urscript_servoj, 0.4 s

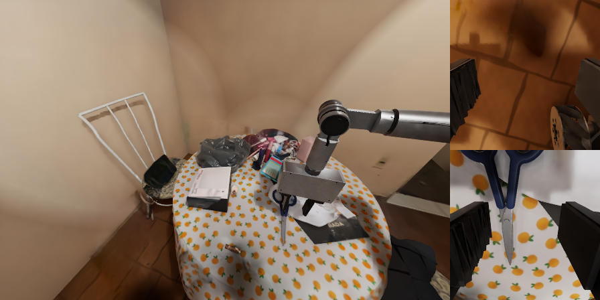R joints 60 52 -17 -80 104 86 81, 650 -218 71, 0 0 -100, -27 -96 0, 51. L joints 70 101 -101 -81 12 44 -17, 403 448 -398, 23 1 -97, -2 -100 -1, 72. Base. Camera 364 0 510, 80 1 -60, 2 -100 0
servoj([1.0397, 0.9163, -0.3023, -1.4032, 1.8097, 1.4970, 1.4221]) # right
rq_move(74) # right
servoj([1.2134, 1.7588, -1.7674, -1.4143, 0.2177, 0.7740, -0.2963]) # left
rq_move(0) # left
set_base([0.000, 0.000, 0.0000])

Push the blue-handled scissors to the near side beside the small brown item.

servoj([0.9803, 0.9845, -0.2965, -1.3315, 1.7930, 1.4664, 1.4171]) # right
rq_move(73) # right
set_base([0.000, 0.000, 0.0007])
